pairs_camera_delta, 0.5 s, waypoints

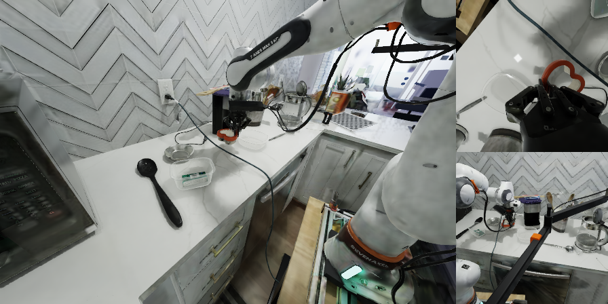R 40 -87 726, -5 85 52, -99 2 -13, 12. Camera 409, 6 -85 -53

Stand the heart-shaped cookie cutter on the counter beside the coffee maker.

position x=-4 y=+42 z=+31 rotation rx=+0.7 ry=+0.0 rz=+1.0 grip=-12
